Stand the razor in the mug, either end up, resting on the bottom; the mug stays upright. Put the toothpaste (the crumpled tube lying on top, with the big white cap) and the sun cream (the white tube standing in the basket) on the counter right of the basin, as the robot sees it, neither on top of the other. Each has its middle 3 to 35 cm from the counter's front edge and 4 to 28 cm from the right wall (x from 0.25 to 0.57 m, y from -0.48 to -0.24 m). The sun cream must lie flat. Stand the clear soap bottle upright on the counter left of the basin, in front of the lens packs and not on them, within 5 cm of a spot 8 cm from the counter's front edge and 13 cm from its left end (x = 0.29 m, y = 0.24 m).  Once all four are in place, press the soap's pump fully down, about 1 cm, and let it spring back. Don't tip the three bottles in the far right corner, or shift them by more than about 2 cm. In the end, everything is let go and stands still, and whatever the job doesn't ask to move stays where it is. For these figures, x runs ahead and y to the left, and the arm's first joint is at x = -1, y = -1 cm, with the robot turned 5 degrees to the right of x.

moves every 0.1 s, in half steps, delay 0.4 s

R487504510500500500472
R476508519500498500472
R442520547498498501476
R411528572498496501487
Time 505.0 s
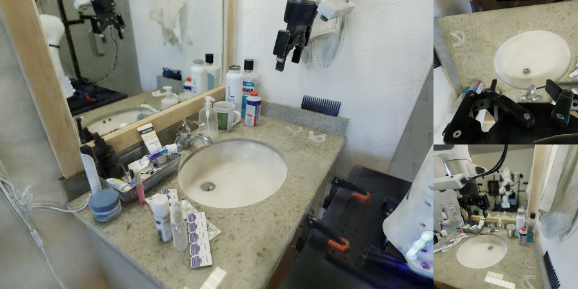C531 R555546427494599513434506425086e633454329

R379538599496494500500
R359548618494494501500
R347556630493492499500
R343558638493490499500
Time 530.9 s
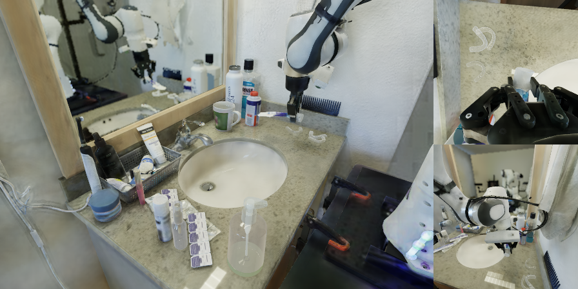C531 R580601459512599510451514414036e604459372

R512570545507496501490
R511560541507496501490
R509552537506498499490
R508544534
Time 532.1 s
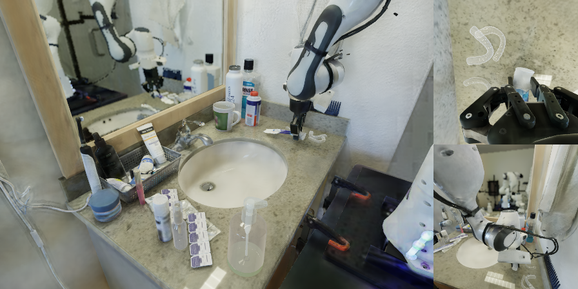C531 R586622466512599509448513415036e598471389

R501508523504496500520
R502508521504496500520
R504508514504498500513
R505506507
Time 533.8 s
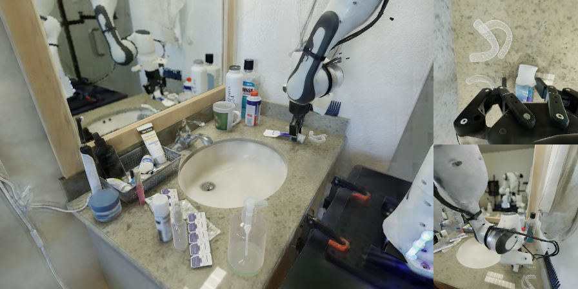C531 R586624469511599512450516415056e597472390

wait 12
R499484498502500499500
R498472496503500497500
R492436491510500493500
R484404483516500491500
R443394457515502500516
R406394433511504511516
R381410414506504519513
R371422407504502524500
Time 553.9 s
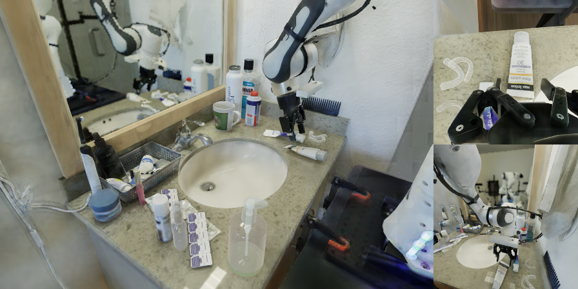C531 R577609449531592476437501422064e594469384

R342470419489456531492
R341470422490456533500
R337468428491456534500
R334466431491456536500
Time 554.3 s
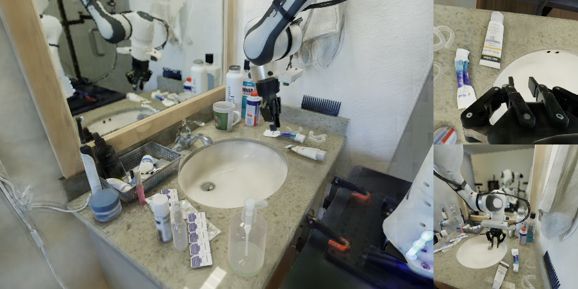C531 R551600440523595480452493412025e593464377

R331466435491456536500
R327466436493456535500
R325474440493454535500
R319484442491454534500
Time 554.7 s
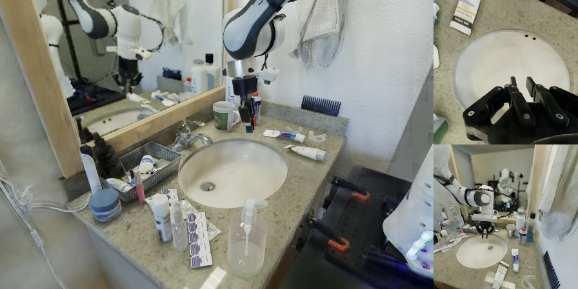C531 R527595427514597481474485405025e590463372

R312508452489454535500
R307530460489454535500
R318552475489456535500
R329566486488458533500
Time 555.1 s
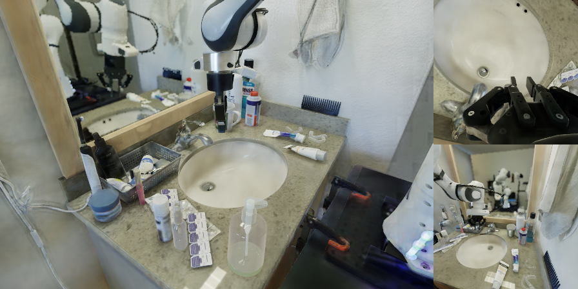C531 R504589416503598482499482402025e586464370

R351570498488464529500
R369570503489470524500
R390560507490476522500
R406552509491480519500
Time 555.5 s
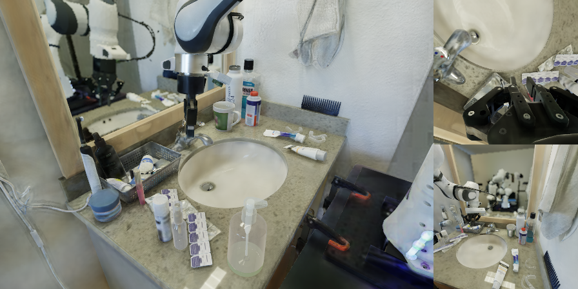C531 R478593409492598480526482405025e578471375

R424540510492484517500
R435532510493488514500
R447524509494490511500
R456518508496492510500
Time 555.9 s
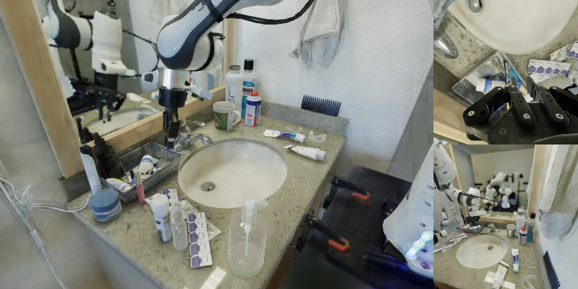C531 R466601408487596476538482409025e571480380

R464514507495494509500
R470510506495496509500
R474508505497496508500
R476508506496496506500
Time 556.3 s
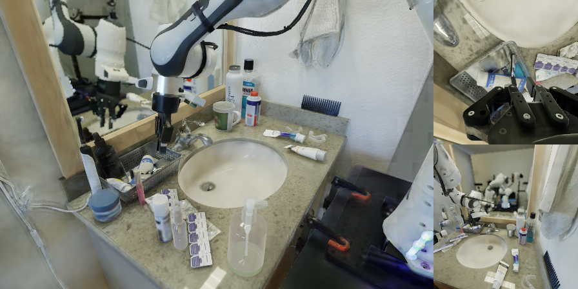C531 R462603409485596475541482410025e568484383

R476508506496496506500
R480508504496496506500
R486508504495498504500
R492504501
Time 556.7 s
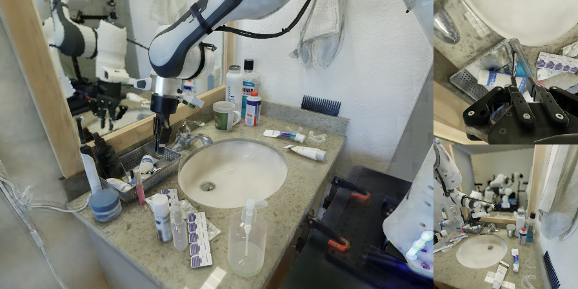C531 R461604409485595474542483411025e567486383

hold
R499496498
R503494497
R505496496
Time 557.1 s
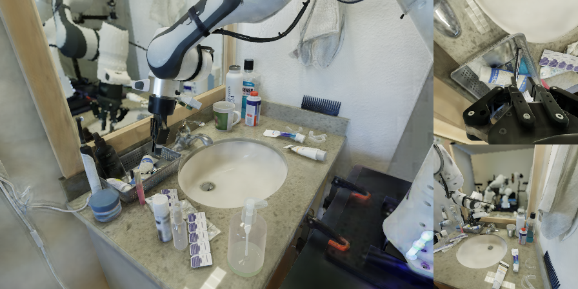C531 R458605410483595473544483412025e566488384

R505496496
R506498498
R506498498
R506498498
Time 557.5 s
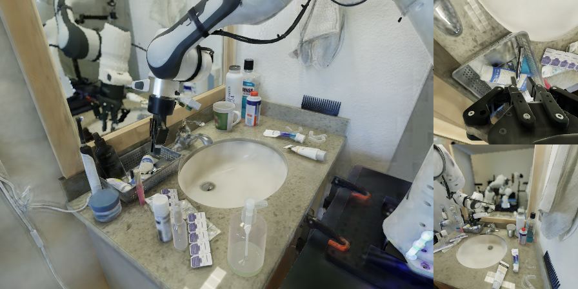C531 R458605410482594472543482412025e566488385

R506498498
R506498498
R506498498
R506498498
R506498499
R504496500
R504496500
R504498500
R504498500
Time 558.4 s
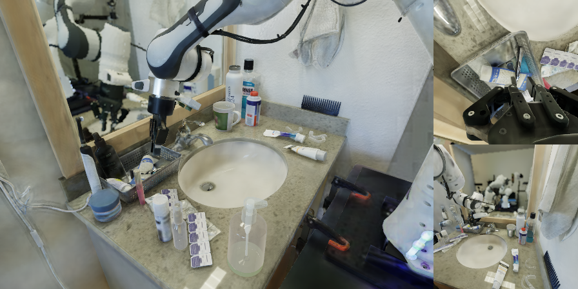C531 R458605409483594472543482412025e566488385

R504500500
R504502500
hold
hold
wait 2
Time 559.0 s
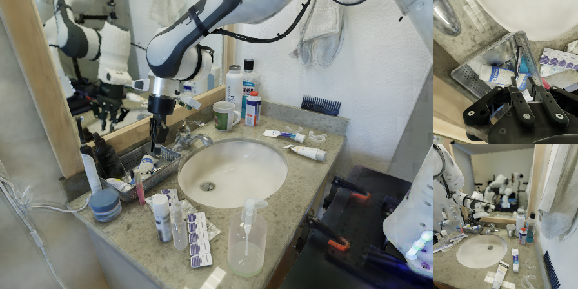C531 R458605409483594472544482412025e567488385

hold
hold
hold
hold
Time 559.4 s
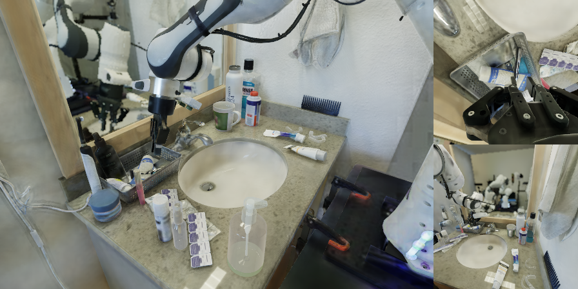C531 R459605409483594472543482412025e567488385

R498512496
R499526494
R501542491
R498556490
R493562490
R490564491
R486560493
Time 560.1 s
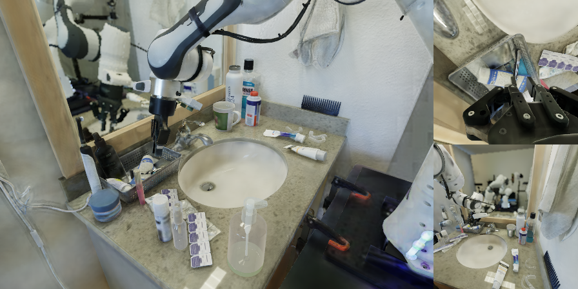C531 R460606408484595472543481412025e566488385

R482552494
R483544496
R484538498
R484534498
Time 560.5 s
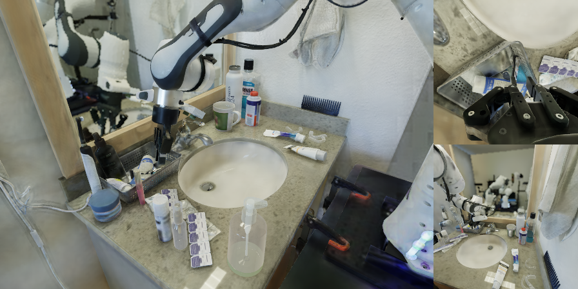C531 R461613407484594471543480412025e566490386

R487532499
R487530499
R487528499
R487524499
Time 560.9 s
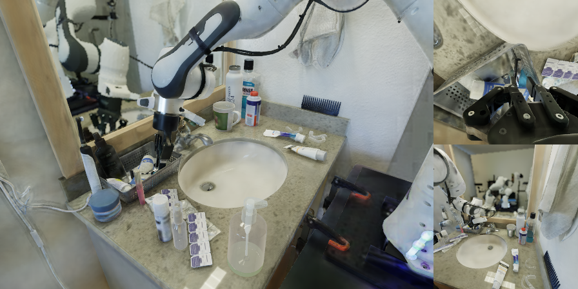C531 R461617406484594471543481412025e565492386

R487522499
R487520499
R487520499
R487518499
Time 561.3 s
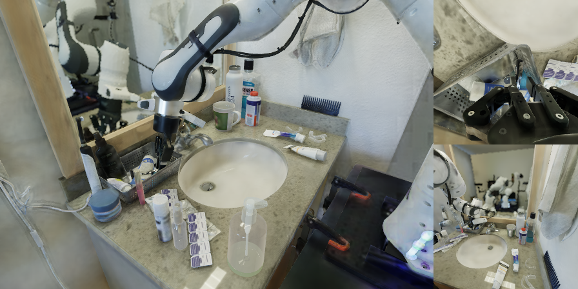C531 R461618406484594471543481412025e564492386

R488514503
R491506504503500501475
R492500508503500501475
R494496507502500499479
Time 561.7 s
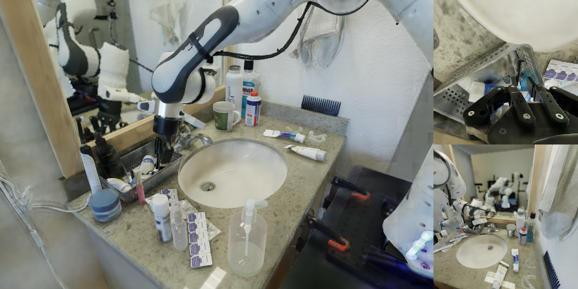C531 R460620405483594472543481412025e564493386

R496496506500500500486
R499498503500500500487
R500498500499500498487
hold
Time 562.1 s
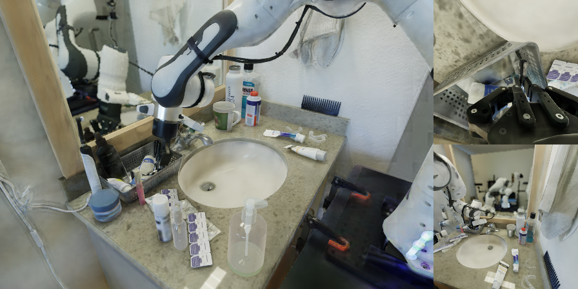C531 R460621405483595472543482412013e563494386

hold
R503498497
R503498497
R503498497
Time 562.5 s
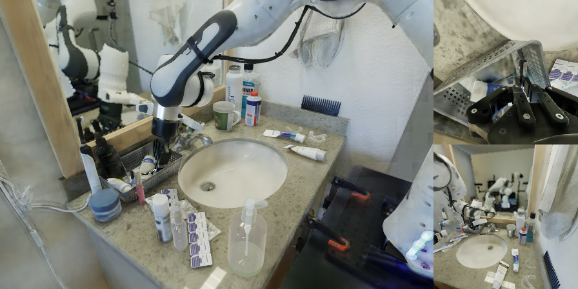C531 R459621406482595473544483412013e563494387

hold
hold
hold
hold
R503486501
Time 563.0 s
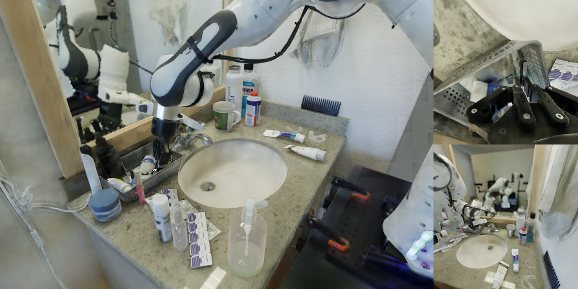C531 R459621406483595472544482412013e563495387

R504470500
R510430502
R518392501
R532350508507496497490
R546324511513492495490
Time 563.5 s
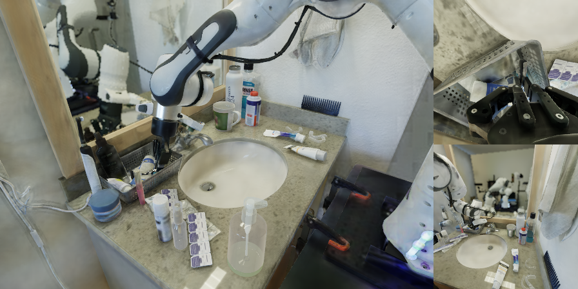C531 R459620406483595472544482412013e563493386

R567324524526480485490
R585336531538472477490
R595364544549466473490
R596388553557462469490
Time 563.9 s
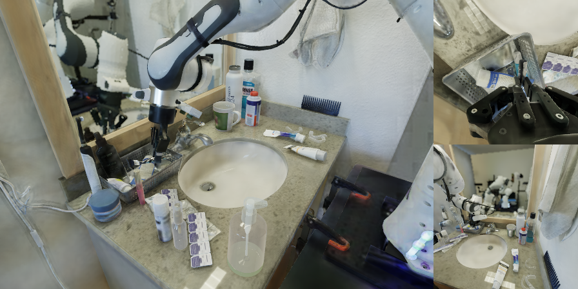C531 R460601409485596476547485413013e567485382

R596414562558458467490
R595432570558456467490
R593450582558456467490
R592462589557454465490
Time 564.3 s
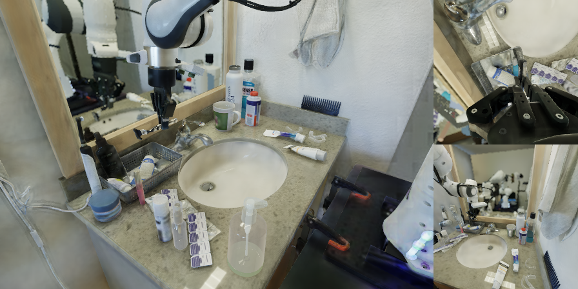C531 R469581417499600496559497419013e572475375

R592474594557452465490
R591482596554450464490
R587492593552450465490
R582498591549450468490
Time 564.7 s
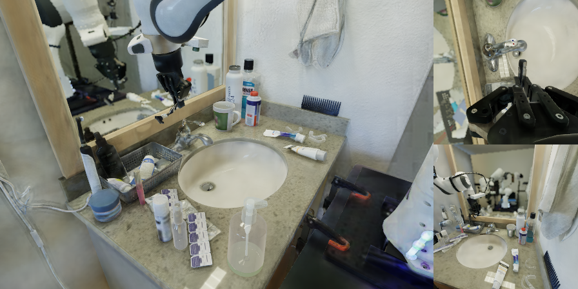C531 R480571431514594530575510434013e575469368

R573504580545454472490
R568506569539458475490
R559508551531464480490
R551508537525468483490
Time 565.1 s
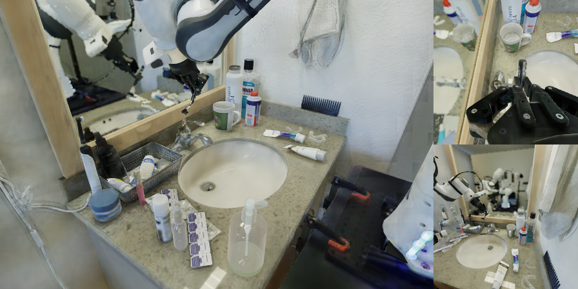C531 R492568450522575562590510457013e577467366

R542508521519474488490
R536508513513478490490
R529510501506482493490
R524510496503486497490
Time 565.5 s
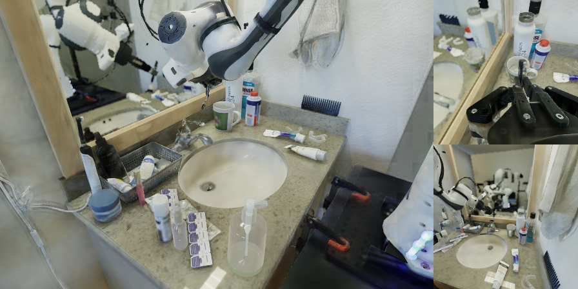C531 R500567465518555581597504476013e578467366

R519510490499488498490
R517512484497490499490
R515514479496492500490
R514514477494494501490
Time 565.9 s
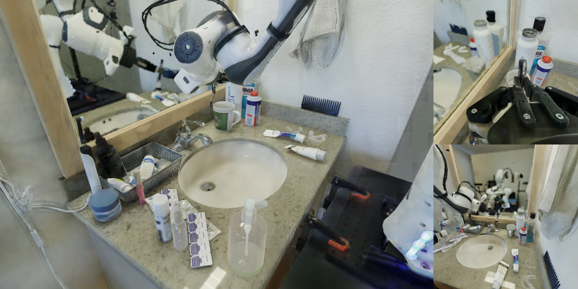C531 R503567470515546587599500483013e578467367

R511514476492494501490
R511514476493496503490
R512514477492496501490
R513512479494496501490
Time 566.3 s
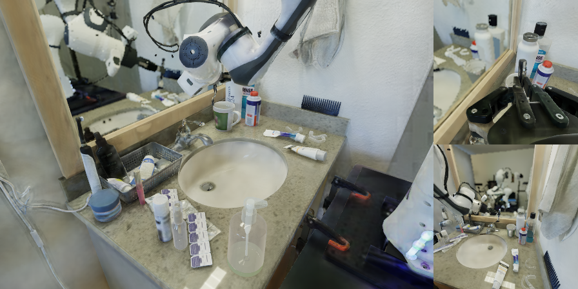C531 R504566471513544589599499486013e579467367

R511508485
R507504491
hold
hold
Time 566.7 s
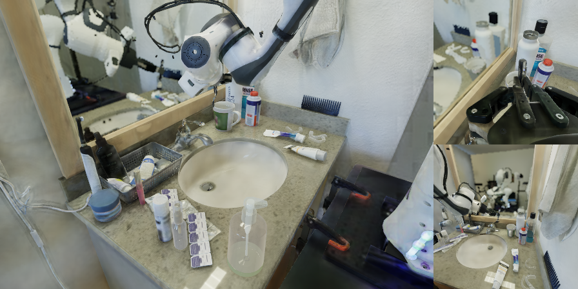C531 R505568469512546588599499487013e580466366

R497500503
R495502504
R495502504
R495502504
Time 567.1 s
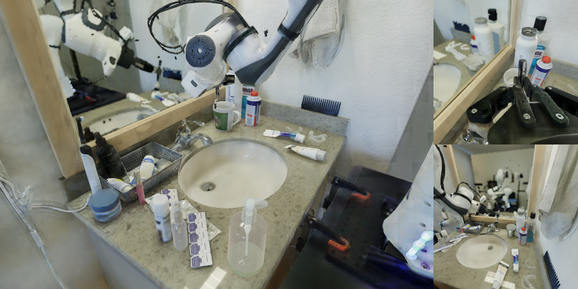C531 R506568468511547587599499488013e581465366

R495502504
R495502504
R495502504
R495502504
R495502504
R495502504
R497502503
R497502503
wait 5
